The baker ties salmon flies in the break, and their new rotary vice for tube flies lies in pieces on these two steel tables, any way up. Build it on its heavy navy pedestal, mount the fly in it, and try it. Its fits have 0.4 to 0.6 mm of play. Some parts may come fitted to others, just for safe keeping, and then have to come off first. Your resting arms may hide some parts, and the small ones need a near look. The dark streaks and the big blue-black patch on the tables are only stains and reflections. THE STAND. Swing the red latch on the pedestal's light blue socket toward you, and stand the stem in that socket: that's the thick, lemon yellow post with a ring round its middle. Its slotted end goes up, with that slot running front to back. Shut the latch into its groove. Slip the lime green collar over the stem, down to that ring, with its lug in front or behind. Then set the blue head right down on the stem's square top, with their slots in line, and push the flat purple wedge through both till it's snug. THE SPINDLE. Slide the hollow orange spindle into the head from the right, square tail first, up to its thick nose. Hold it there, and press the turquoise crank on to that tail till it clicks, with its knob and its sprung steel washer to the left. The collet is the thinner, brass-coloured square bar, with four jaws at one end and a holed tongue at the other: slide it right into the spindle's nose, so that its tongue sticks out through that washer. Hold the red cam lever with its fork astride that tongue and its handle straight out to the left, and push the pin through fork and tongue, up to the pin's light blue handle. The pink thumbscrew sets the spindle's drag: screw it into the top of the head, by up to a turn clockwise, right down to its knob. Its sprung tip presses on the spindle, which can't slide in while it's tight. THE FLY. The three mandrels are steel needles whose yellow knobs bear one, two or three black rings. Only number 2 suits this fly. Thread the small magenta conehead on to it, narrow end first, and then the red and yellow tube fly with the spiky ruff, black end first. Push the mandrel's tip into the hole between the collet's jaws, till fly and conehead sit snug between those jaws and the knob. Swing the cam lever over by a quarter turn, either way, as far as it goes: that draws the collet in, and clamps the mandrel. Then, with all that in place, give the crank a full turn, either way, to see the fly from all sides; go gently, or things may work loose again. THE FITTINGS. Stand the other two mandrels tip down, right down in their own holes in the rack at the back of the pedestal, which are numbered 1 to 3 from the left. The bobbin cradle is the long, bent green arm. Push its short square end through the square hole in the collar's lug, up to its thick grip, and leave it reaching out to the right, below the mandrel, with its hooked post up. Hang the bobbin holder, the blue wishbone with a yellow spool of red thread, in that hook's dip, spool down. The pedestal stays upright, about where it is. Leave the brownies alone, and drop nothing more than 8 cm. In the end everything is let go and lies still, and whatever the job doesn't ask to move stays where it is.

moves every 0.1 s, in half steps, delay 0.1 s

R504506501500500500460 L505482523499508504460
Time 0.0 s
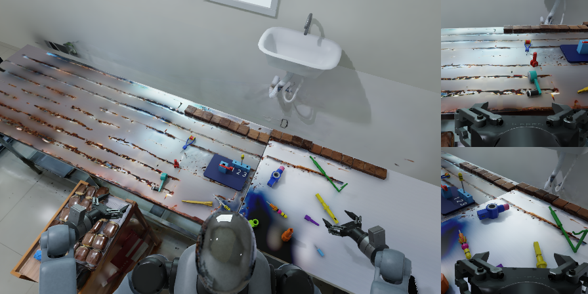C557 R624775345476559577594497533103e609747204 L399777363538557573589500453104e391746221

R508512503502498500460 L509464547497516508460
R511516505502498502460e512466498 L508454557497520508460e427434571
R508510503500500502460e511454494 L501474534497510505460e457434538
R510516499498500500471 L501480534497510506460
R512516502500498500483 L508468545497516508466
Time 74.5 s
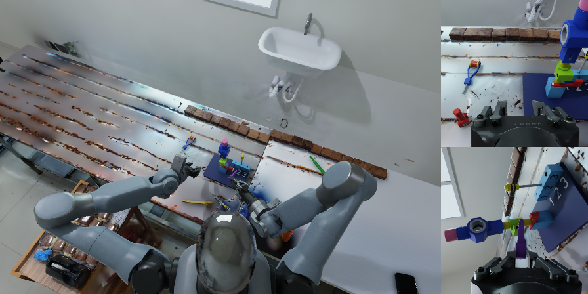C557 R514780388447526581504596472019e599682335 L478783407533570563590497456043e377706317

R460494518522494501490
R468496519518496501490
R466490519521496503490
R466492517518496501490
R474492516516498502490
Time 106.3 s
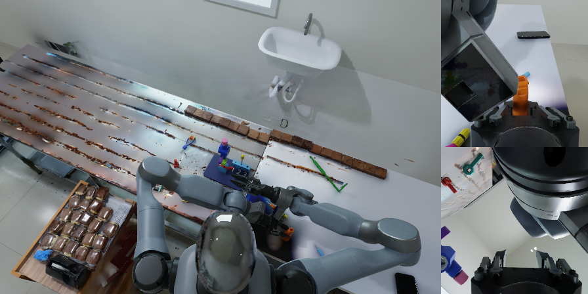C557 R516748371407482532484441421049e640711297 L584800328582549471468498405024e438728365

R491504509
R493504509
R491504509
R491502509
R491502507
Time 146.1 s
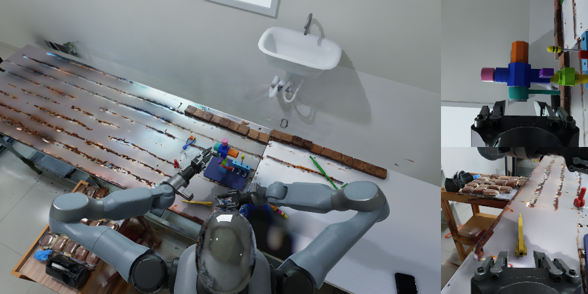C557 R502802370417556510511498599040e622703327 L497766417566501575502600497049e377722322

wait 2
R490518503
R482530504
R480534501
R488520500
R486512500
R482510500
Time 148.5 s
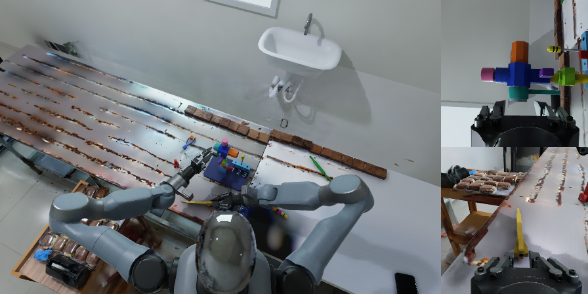C557 R494811371418556511511497599023e615708335 L497766417566501575502600497049e377722322

hold
R500470500 L497502496
R502440500 L495502495
R501442504 L497500494
R511460505508500499490 L499500494500502500500
R525466505514502496490 L497500492
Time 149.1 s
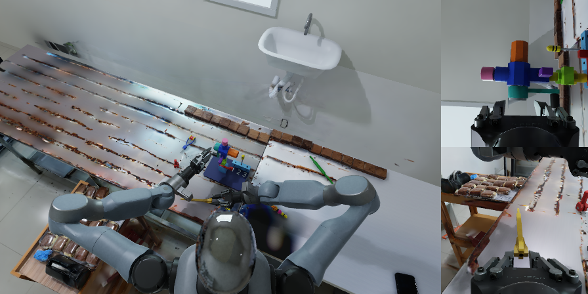C557 R495803371418556511511496599023e618703331 L496766417566501575502600497049e376722321

R542458512525504494490 L495502493500504500500
R554456513533506493490 L495500491
R539470507522504495490e539494446 L495500495
R539472505522504495490e539500444 L497502494
R552468513533504493490 L499502492
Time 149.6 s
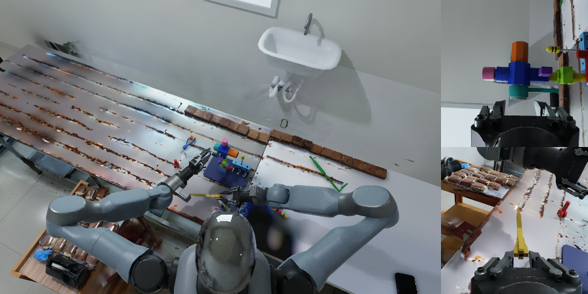C557 R505794374422557526513475596023e626699319 L495766415567501574502600497049e375722319

R537476507522504497490 L497502494
R537476505520504495490 L497500492
R554468513531506492490 L497500490500504500500
R538476509522506497490 L499500492
R535476505522504497490 L497500496
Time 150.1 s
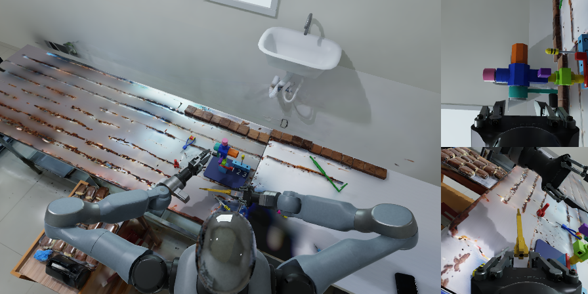C557 R517788376427554542514452586023e635700303 L494766414568501574502600497049e375722318

R552468513531504492490 L495500495
R538476511522506495490 L497502494
R536474509522504497490e523534436 L499502492
R552468513531504494490 L499500490500504500500
R540478511522506497490 L497500492
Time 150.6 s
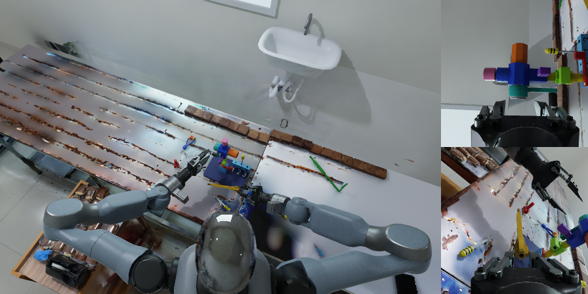C557 R527782378431547555512432573023e641706288 L494766413568501573502600497049e374722316

R536476509522506497490 L495500497
R551468515531504494490 L495502495
R564464521535506493490 L495502493
R564462523537508493490 L497502490
R564462527537508493490 L497500490500504500500
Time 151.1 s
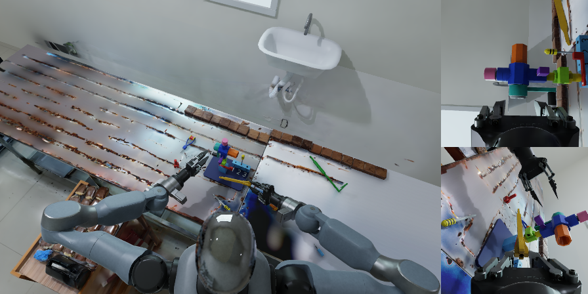C557 R540775381436534569509415551023e644724266 L492766412569501573502600497049e373722314

R563462530537508493490 L496502488
R561468530535508493490 L493502493
R552476527529506494490 L495502493
R533488518516504498490e497504492 L499500492
R527488518514504498490 L499500494
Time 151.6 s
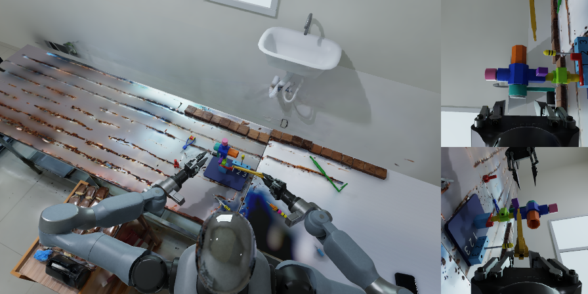C557 R553767386441516579505403523023e641740251 L491766411570501572502600497049e372722312

R527488518516502496490 L499500494500504500500
R527488518516502496490 L499500494
R524488515514504496490 L495502497
R518492512510502499490 L497502496
R510494513508502499490 L499502496
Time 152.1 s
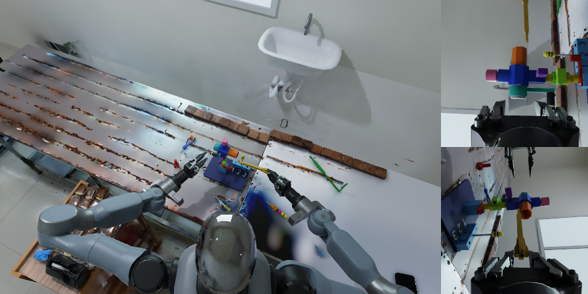C557 R558764389443508582502401511023e641739252 L491766410571501571502600497049e372722311

R504494514508502499490 L499500496
R502492512506502499490 L499500494
R504496512506502499490 L499500496
R504494512506500499490 L499502496
R503496510506500497490
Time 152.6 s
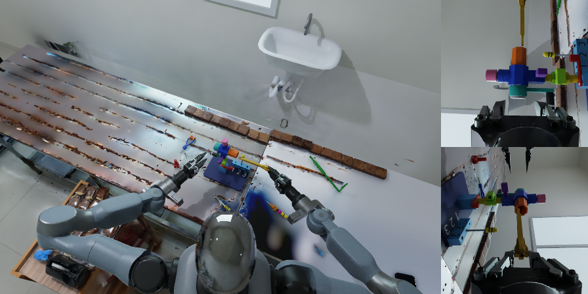C557 R558763392444503583501400505023e642737255 L490766409571501571502600497049e371722310

R503494510 L499500496
R503498506
R503498504
R503498504
R503496504
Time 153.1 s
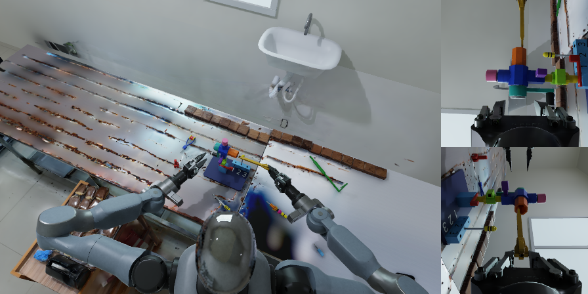C557 R558763393444503583500400503023e643734258 L490766409571501571502600497049e371722310

R504498501
R502498502
hold
hold
hold
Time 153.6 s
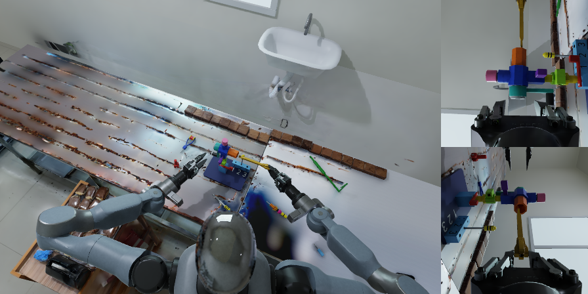C557 R559763393444502583500400503023e643734258 L490766409571501571502600497049e371722310

hold
R500498500501500504490
R500498498499498510490
R500502498499498506490
hold
hold
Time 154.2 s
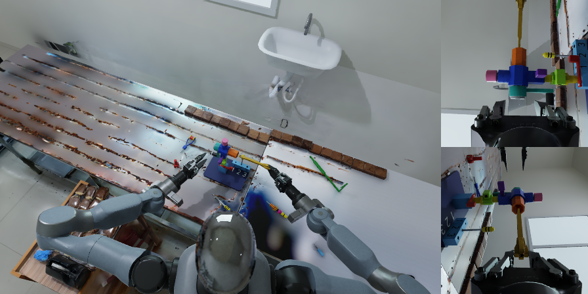C557 R559762393444500583504400503023e643733259 L490766409571501571502600497049e371722310

hold
R494500503
R489500506500502500490
R481500509
R473498508
R473494510e491568493
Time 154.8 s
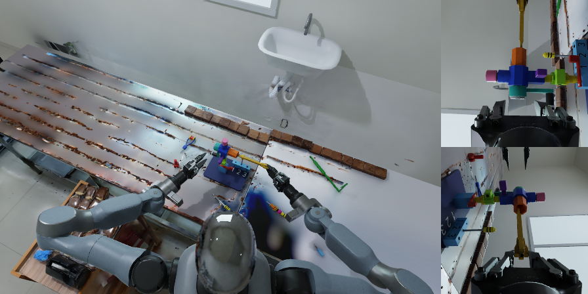C557 R556763395444501583503400504023e644734262 L490766409571501571502600497049e371722310

R477492507
R480494505
R488496502
R492498501
R492500501
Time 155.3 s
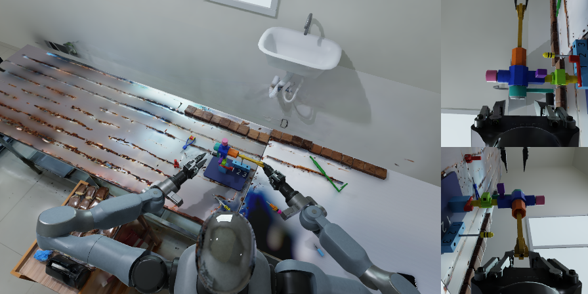C557 R553763396444501583503400503023e642744261 L490766409571501571502600497049e371722310

R490500501
R490498501
R490498501
R490498501
R490498501
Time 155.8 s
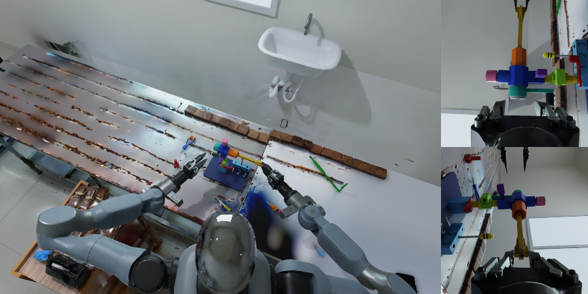C557 R551763397444501583503400503023e641747262 L490766409571501571502600497049e371722310

R490498501
R492498501
R496500499
hold
hold
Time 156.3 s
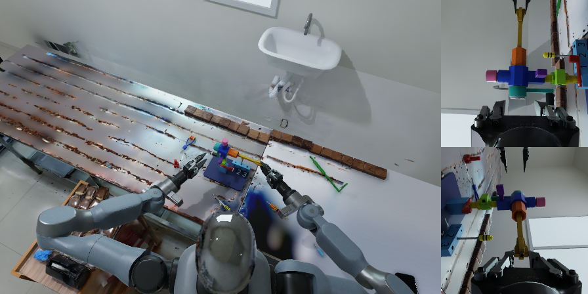C557 R550763398444500583504400503023e641750262 L490766409571501571502600497049e371722310

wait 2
R488500504
R481500507
R479496509
R483496508
R489496506
R492498503
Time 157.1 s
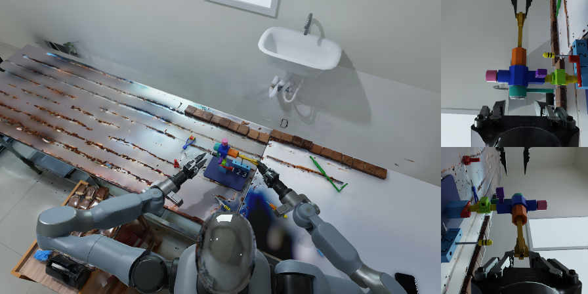C557 R546763399444500583504400503023e639755264 L490766409571501571502600497049e371722310

R492498503
R492500503
R492498503
R492498503
R492498503
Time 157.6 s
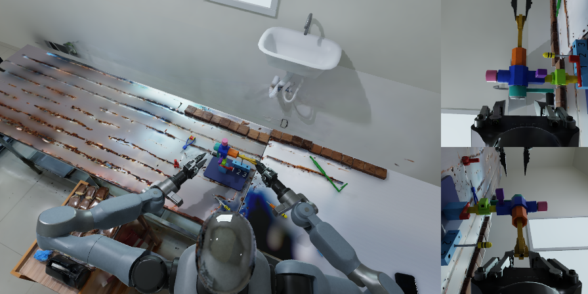C557 R545763400444500583504400503023e638758265 L490766409571501571502600497049e371722310

R492498503
R496498503
hold
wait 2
R487500506
R475500511
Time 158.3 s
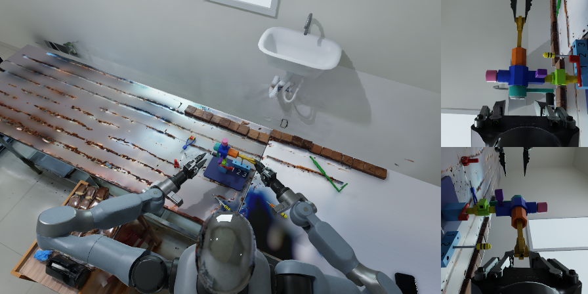C557 R543763401444501583503400503023e637761267 L490766409571501571502600497049e371722310

R470498514
R470498514
R470498514
R470498516500502500490
R472498516
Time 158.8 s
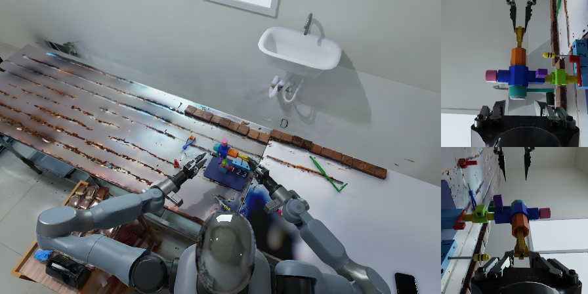C557 R536763404445501583503400503023e633769271 L490766409571501571502600497049e371722310

R474498514
R483498508
R487498508
R487498508
R487498508
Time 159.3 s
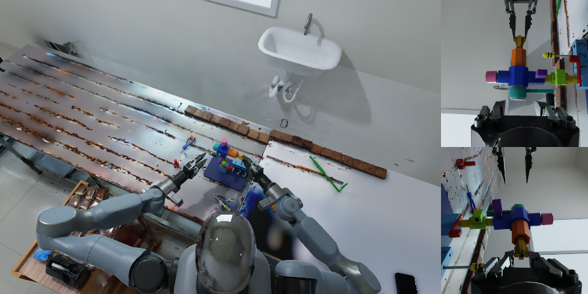C557 R531763406445501583503400503023e629774276 L490766409571501571502600497049e371722310

R489498508
R491498505
R493498505
R495498505
R495498507
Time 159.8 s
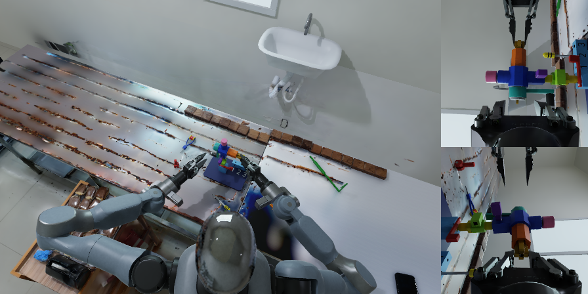C557 R528763407445501583503400503023e627777278 L490766409571501571502600497049e371722310

R495498507e489514506
R497498505e490512501
hold
hold
hold
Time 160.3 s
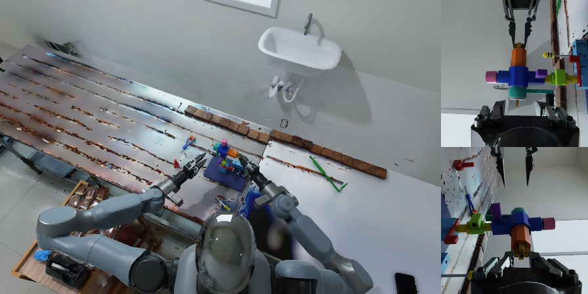C557 R527763408445501583503400503023e626778279 L490766409571501571502600497049e371722310

R502498502500502500514
R502498500500502500512
R517500473500500500509 L488508502505504509481
R533504449 L478514505511506521481
R525504460 L475512511508502515486
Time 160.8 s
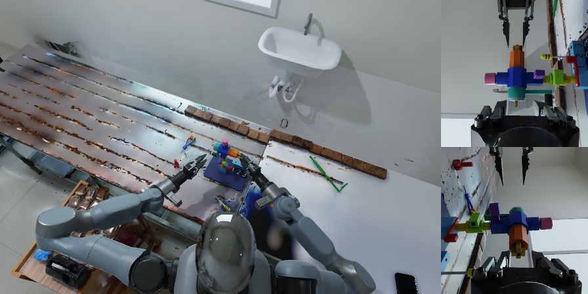C557 R530762405446500584504400503034e628776276 L490767408573502569497600499040e371722308

R523512464490500503494 L477510509508502515495
R533520461483502510494 L473516506511506521500
R543532458474504514500 L465518511513506524500
R543538460468506517500 L465520513514504526500
R545540461466508517500e521440451 L467518511513504524500
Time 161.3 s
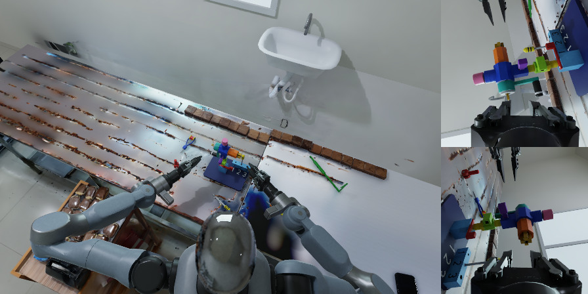C557 R538766396447508584513402517029e635763264 L483771410575510566479597510030e369722303

R545542461466506517500e520436453 L467516509513506524500
R547544459466506517500 L465518511513506524500
R547544457468508517500 L465518513513504524500
R526532470479504509500 L477512509508502515500
R526532468481504511500 L481510507508502513500
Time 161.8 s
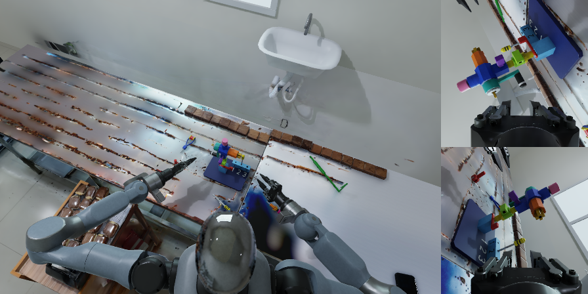C557 R550775387450523583530414541029e639748252 L476776411575518563460589523030e368722299

R537536461476508515500 L478514505511504519500
R533536463477508511500 L477512507508504515500
R531530463481506511500 L479508507508504513500
R536534457478506513500 L477512507510504517500
R538538456478508513500 L477512507508502515500
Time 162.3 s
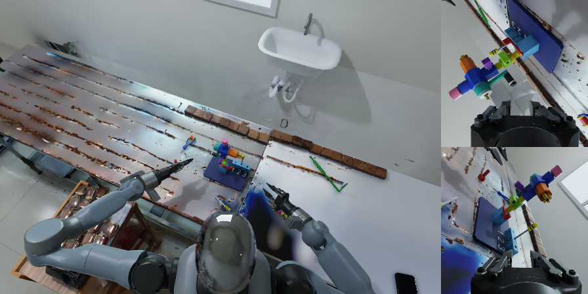C557 R558782378451532581541427554029e634749238 L472779412575523562449580531030e368722298

R538534456482510513500 L479512507508502515500
R540538450480510513500 L479512507508504517500
R537538448480508513500 L477512507508504517500
R531530459483506510500 L471514508511504519500
R528526468487506506500 L469516508513506522500
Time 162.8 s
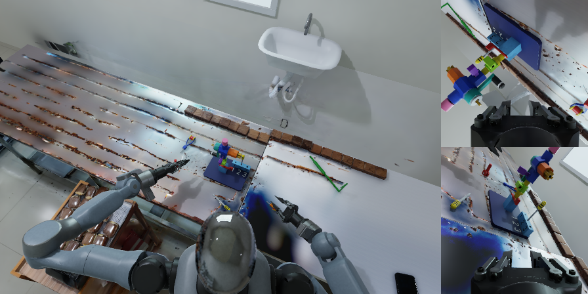C557 R568791366452540578554443562029e624750221 L466783413573531561438567541030e367722296

R533526461485508508500 L473514508511504521500
R539530448483510510500 L477510507510504517500
R545534443481510511500 L479510507508504515500
R531524461487506508500 L485506506505502509500
R533518463487508506500 L485506506506502511500
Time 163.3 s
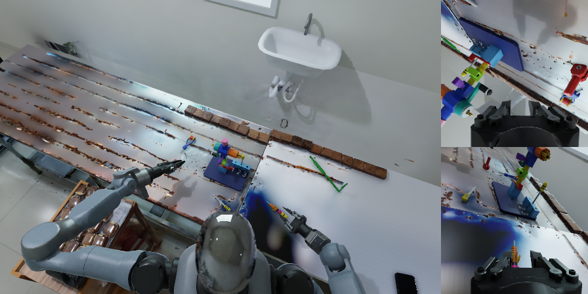C557 R576796357454546576561455565029e616748211 L461786414571536561431554548030e367722294

R538518450483510508500 L482510504508502515500
R546522441481512511500 L479510507510502515500
R533518459487508506500 L486506504507502509500
R533512459489508506500 L485506506505502509500
R537508448485508508500 L483508506508504513500
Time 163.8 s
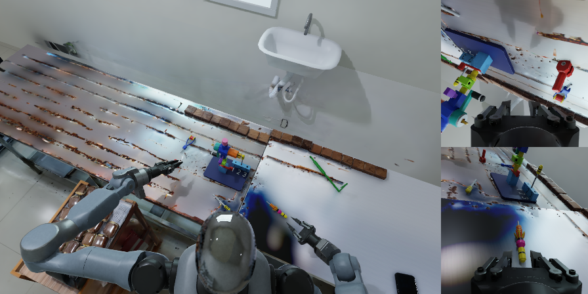C557 R585800346456551574569467564029e608743203 L457788415568540561427543553030e367723294

R550510439483510508500 L478510505508504515500
R535508459488508504500 L484506504505502509500
R526506468492506503500 L480510505508504513500
R522502469491506505500 L475516506511506523500
R538502454488510504500 L473514508511504521500
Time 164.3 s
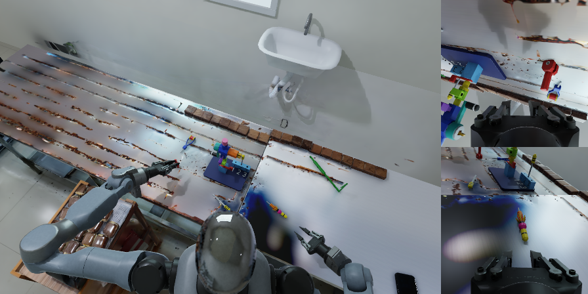C557 R594800335458556571575477562029e600737197 L452792416564545562424527560030e367723293

R547502445486510504500 L477510507510504517500
R550502441485510506500e473462482 L479510507510504515500
R535504459488508504500 L487506506505502509500
R537506459488508502500 L487506506505502509500
R544502452486508504500 L483510506508504513500
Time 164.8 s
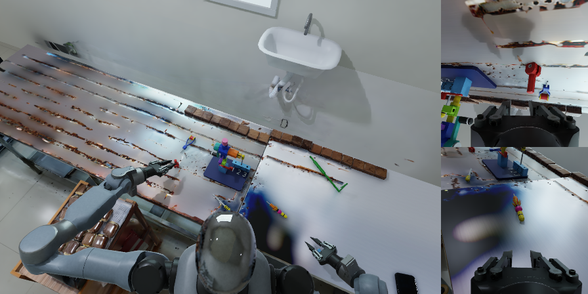C557 R603800324461561569580485559029e595731193 L448794417561549563424514563030e367723292

R555502446484512504500 L481512507508504515500
R539504460488508502500 L487508506505502509500
R532506467490506501500 L493506509505502507500
R532504469490504501500 L498510512505502507500
R534504471490504501500 L499512510505502507500
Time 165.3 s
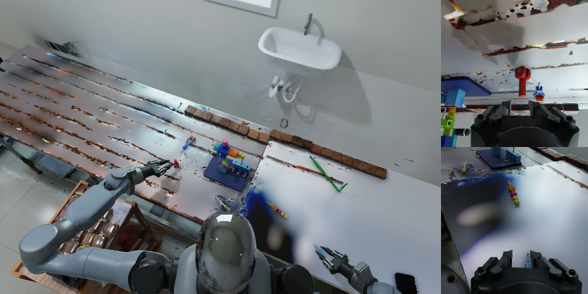C557 R612800314464566565583492555029e593726192 L445796419558551564425503566030e367723293

R527504476492504501500 L499512506503500506500
R514504486494502501500 L499508504
R511506488 L500504502
R511508490496502503500
R513510490494502501500
